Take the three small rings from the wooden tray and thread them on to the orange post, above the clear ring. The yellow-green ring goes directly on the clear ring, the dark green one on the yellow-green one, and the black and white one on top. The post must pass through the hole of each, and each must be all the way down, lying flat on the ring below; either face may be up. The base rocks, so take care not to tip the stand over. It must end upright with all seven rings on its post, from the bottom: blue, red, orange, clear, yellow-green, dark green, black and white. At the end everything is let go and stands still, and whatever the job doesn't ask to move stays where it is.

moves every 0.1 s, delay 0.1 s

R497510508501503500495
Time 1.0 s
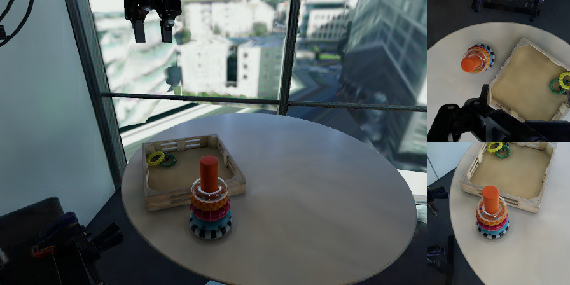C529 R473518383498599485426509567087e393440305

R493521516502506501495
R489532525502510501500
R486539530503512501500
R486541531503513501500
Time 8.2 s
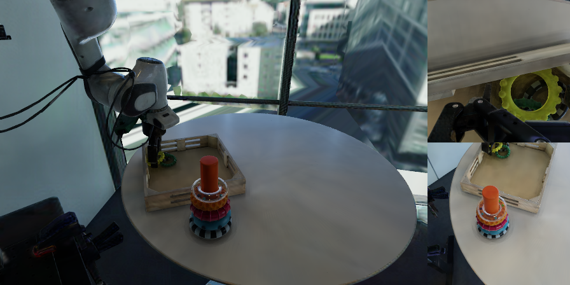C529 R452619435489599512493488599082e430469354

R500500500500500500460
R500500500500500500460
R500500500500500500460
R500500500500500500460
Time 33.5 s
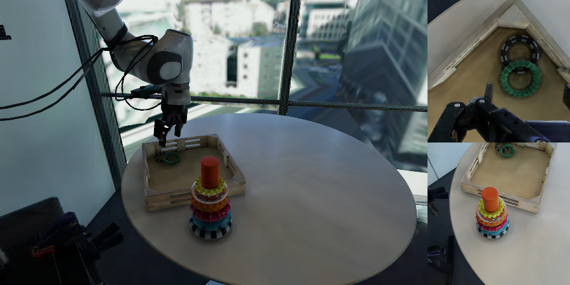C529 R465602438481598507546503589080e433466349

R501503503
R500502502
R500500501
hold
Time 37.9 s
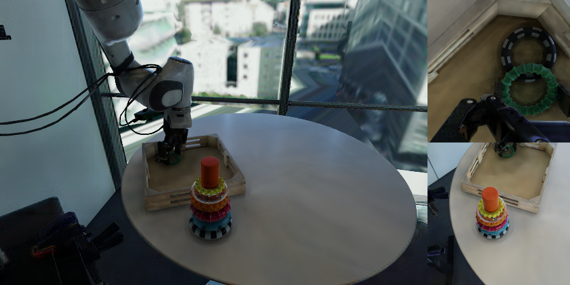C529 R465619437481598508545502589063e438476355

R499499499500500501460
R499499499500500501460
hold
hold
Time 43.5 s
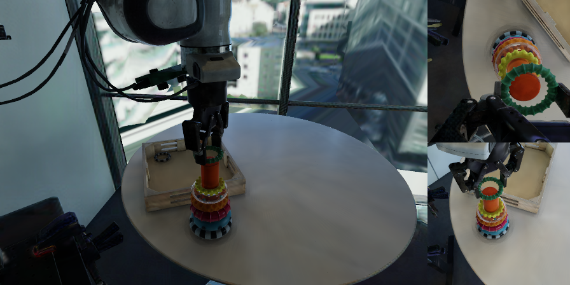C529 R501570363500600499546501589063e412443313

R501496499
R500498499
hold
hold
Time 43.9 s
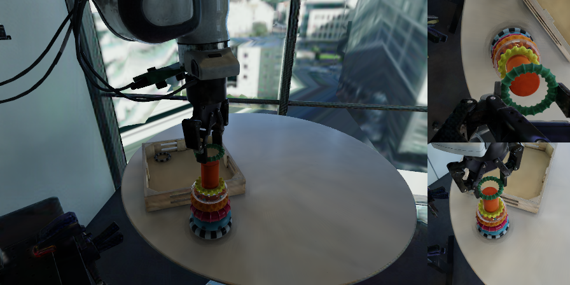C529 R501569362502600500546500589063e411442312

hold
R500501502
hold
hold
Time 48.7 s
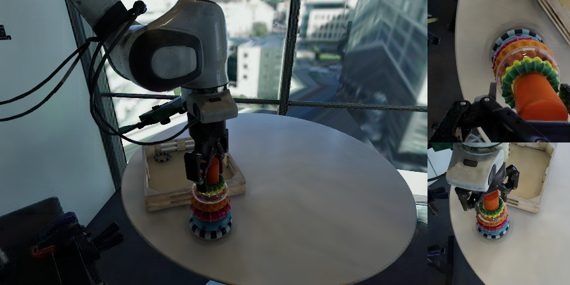C529 R501587361502600498545501589072e421446318

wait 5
R499485500
R499469500
R497446501501502502500
R494427502501503503500
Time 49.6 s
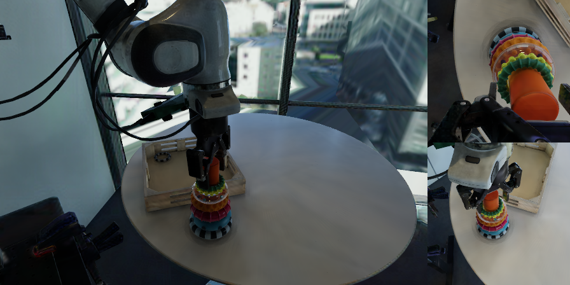C529 R502584362502600498546501589072e420445317

R485435514502505503500
R476451526503506503500
R468470536504506504500
R465488541504505505500
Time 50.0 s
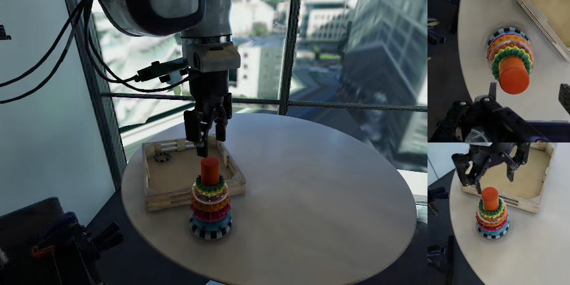C529 R501566366501600499549501587072e411442313

R467499542503505505500
R469504541503506505500
R476504532502505505500
R478506533502505505500
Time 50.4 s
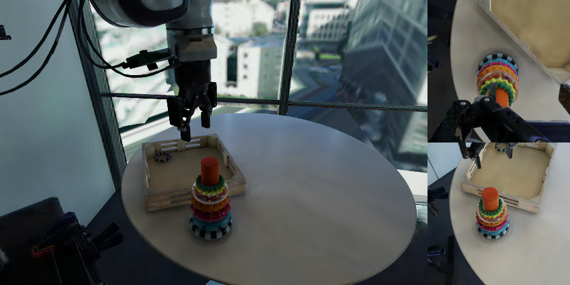C529 R492565379499600501553500585072e409442314

R478507536503505505500
R476508541503506505500
R480507535503504504500
R480508537503505504500
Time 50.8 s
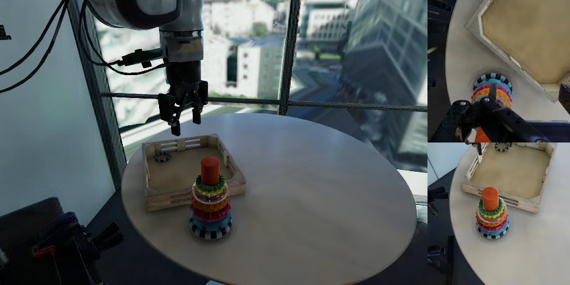C529 R486566388497600503557500582072e410443316

R480508539503505504500
R478509543504506504500
R482508537503505504500
R482511538503505504500
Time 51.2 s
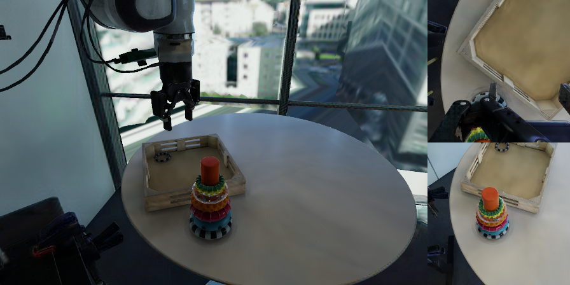C529 R479568398494600504560500580072e412444320

R482514539504505504500
R480517543504506504500
R483515536504505503500
R483518536503505504500
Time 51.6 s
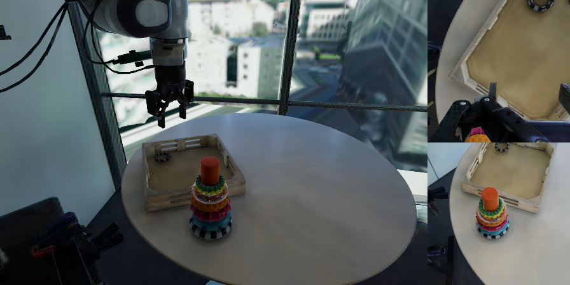C529 R474571408493600506564500577072e414445324

R482521537504505504500
R481525540504506504500
R484522533503505504500
R485526533503505504500
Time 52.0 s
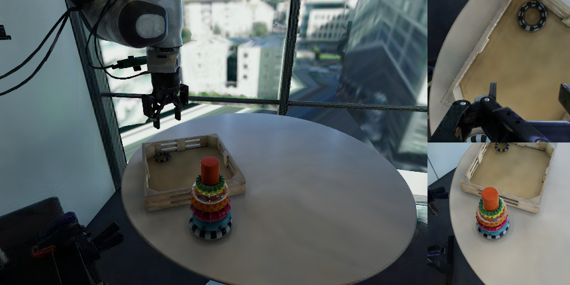C529 R468577418491599508567500574072e417448330

R485529533504506504500
R484533535504506504500
R486528529503505504500
R486530529503505504500
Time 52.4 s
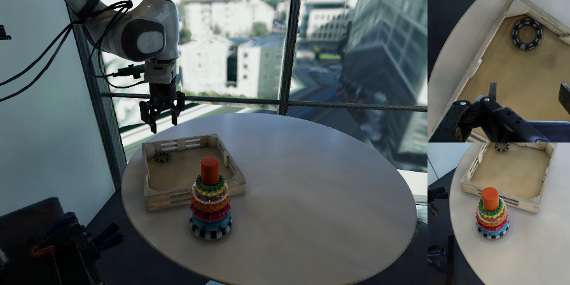C529 R464585426489599510570500572072e421452336

R488529529503505504500
R488528528503506503500
R489527526503505503500
R491522522503504503500
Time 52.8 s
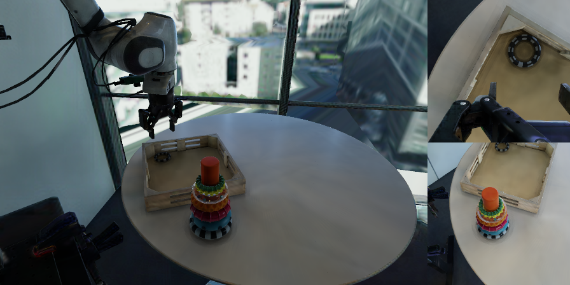C529 R460593433488598512572501569072e424456342

R493518518502503503500
R494514515502503502500
R495511514502502502500
R495510512502502501500
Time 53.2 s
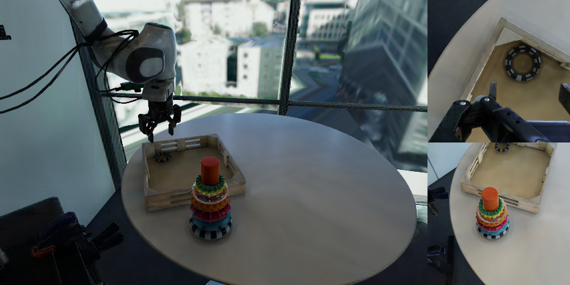C529 R458598437487598513574501568072e426460346

R495510511
R495510510
R495510510
R497509508
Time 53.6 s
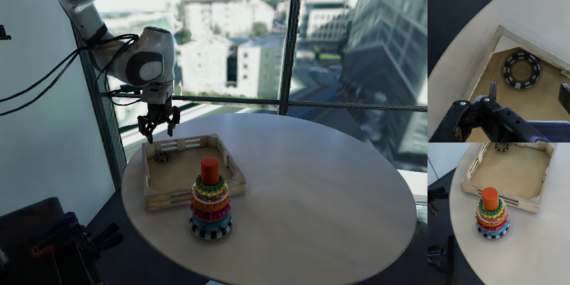C529 R457600439487598514574501567072e427462348

R498507506
R500505505
R501503503
R501502503
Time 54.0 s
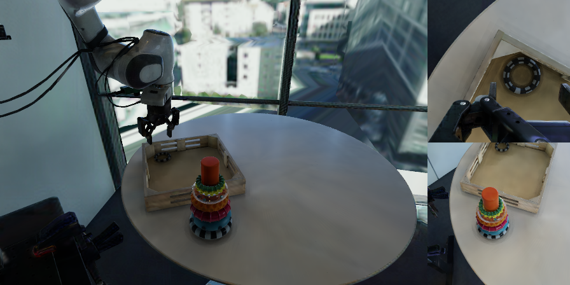C529 R456601440486598514574501567072e427463349

R500502502
R500502502
R500502502
R500502501
hold
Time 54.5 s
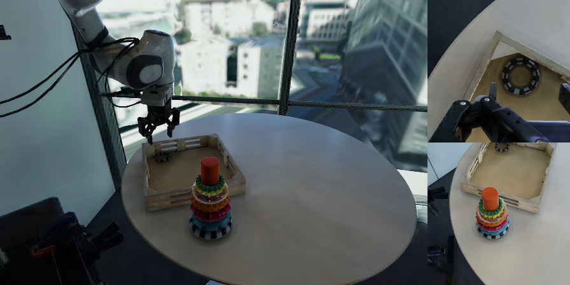C529 R456602441486598515575500567072e427463349

hold
hold
hold
hold
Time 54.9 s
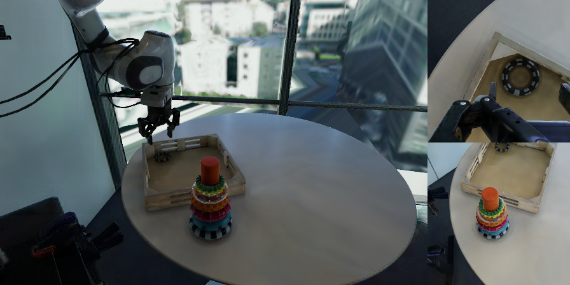C529 R456602441486598515575501566072e427463350

R500511500499499499500
R501522501497499498500
R501530501497499498500
R501533502
R502530502
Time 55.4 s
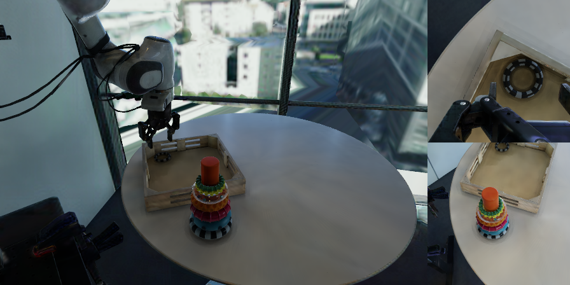C529 R456607441487598513575501566072e427466352

R503525501
R504519501
R503515501
R503512501
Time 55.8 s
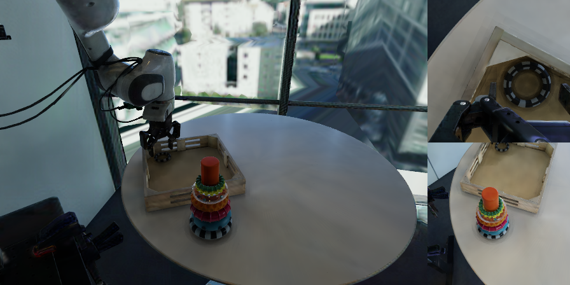C529 R456615441487598513575501566072e429470356

R502511500
R502510500
R502510500
R502508500
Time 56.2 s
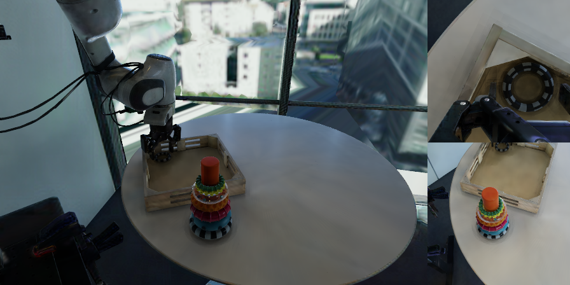C529 R456618441487598513575501566072e430472357

R502506500
R502503500
R501502499
R501501499
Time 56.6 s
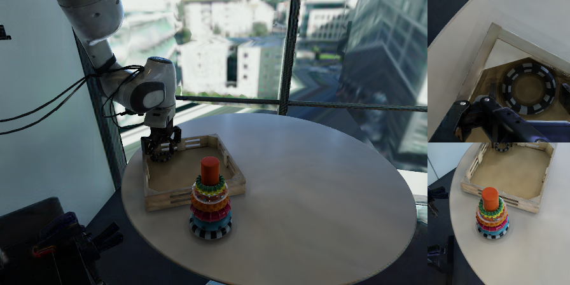C529 R456619441487598513575501566072e430473358

hold
hold
hold
hold
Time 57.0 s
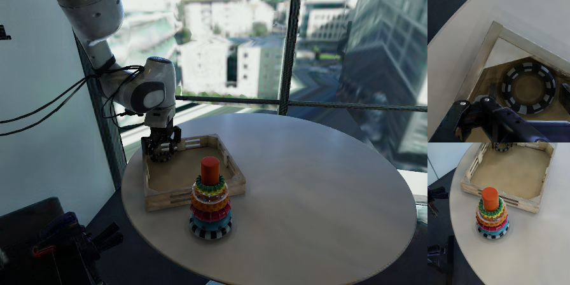C529 R456620441488598512574501567072e430474358

hold
hold
hold
R500499500500501500460
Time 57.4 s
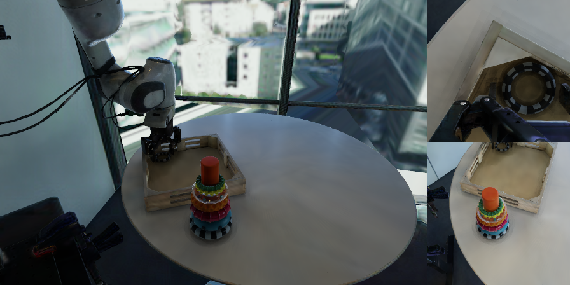C529 R456620441488599512575501567072e430474358

R500499500500500500460
R500499500500500500460
R500499500500500500460
R500500500500500500460
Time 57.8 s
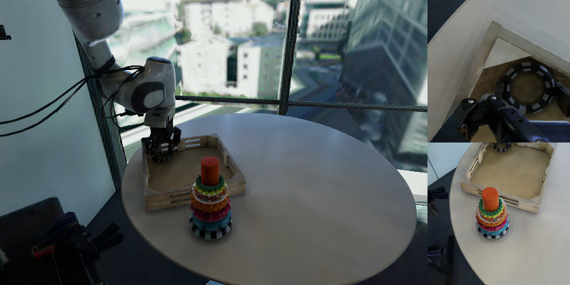C529 R456620441488599512575501566061e430474358

R500500500500500500460
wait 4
R501485499
R502470498
R502447496
R502427493
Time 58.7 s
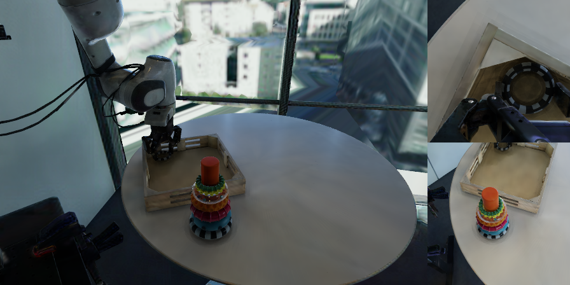C529 R457617442489598513575500566061e430472357

R504417481
R506414470
R509431457
R510449448
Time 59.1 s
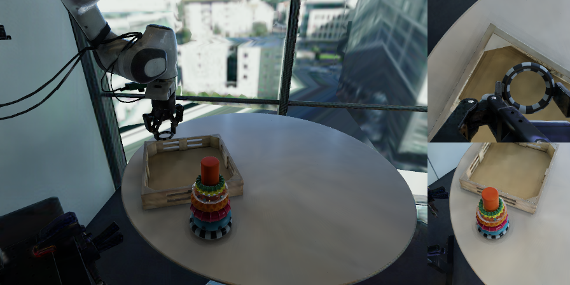C529 R461596442490599513575498566061e425462349

R510465445499499503490
R504479455499499503490
R504482456499498503490
R505481456500498503490
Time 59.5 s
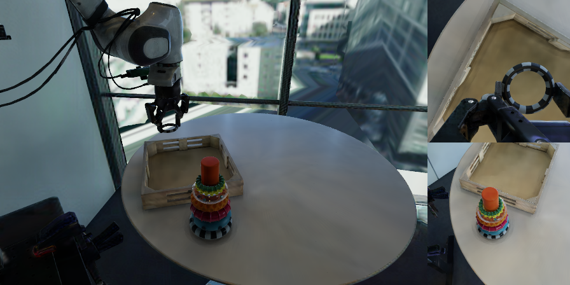C529 R467586431490599513576499565061e422454340

R508479452500498503490
R506480459500498503490
R506479458500498502490
R506478457500498502490
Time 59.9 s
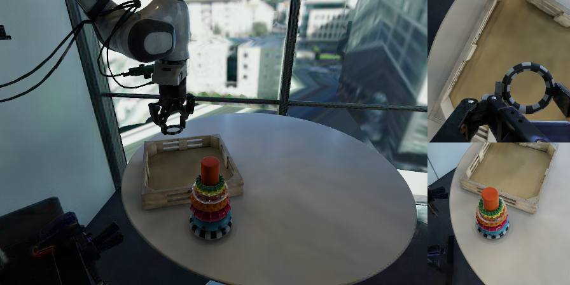C529 R473583421490599512576500565061e421451334

R507477453500498503490
R504480461501498503490
R505479460501498503490
R505479459501498503490
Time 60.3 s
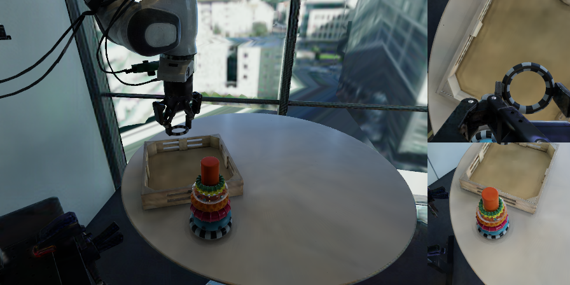C529 R478578410490599511576500565061e419448329

R507478455501498503490
R504481463501498502490
R504480462502498502490
R504480461502498502490
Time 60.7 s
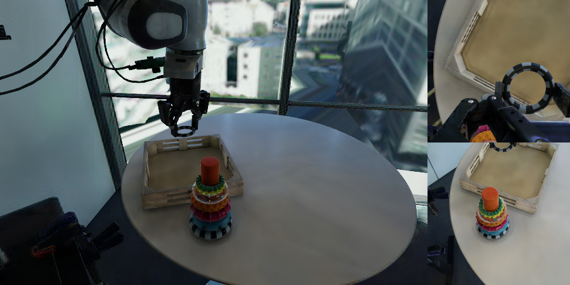C529 R484574400490599511576500565061e417446324

R507479456501498503490
R503481464501498503490
R505483463502498503490
R506484461502498502490
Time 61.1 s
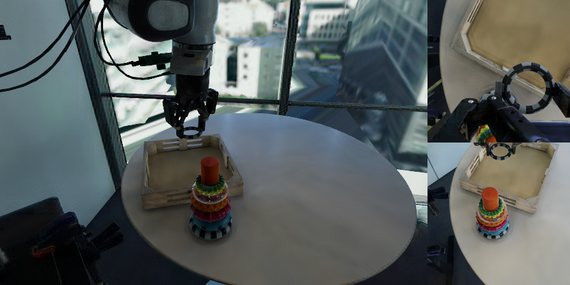C529 R489570390490599511576501565061e415444319

R508485457502498502490
R504487464502498502490
R504490464502498502490
R504494465501497502490
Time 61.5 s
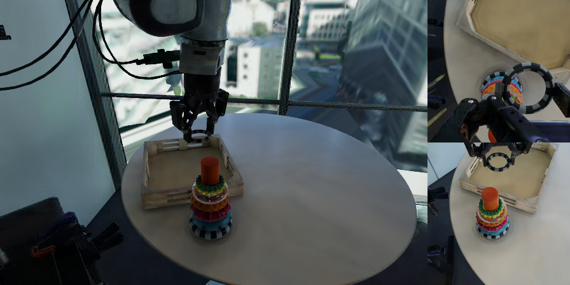C529 R495567380490599511576501565061e414443316

R504496466501497502490
R503496468501497502490
R501496474501497502490
R499496478501497502490
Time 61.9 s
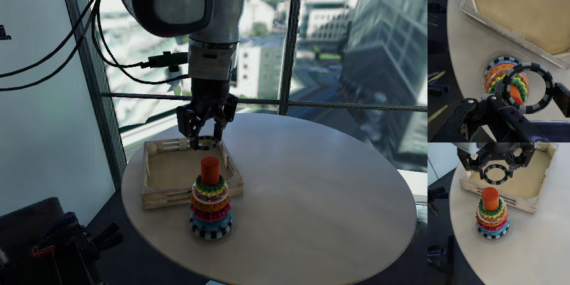C529 R499568371489599511576501565061e414443314

R497497482501497502490
R496497484501497502490
R496498485501498502490
R496498486501498502490
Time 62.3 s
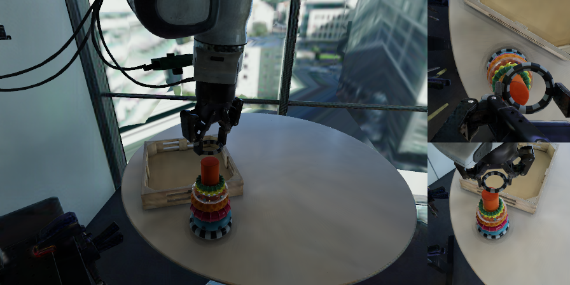C529 R501568367489599511576501565061e415443313

R496499486501498502490
R496499487501497502490
R495499489501497502490
R494499492501497502490
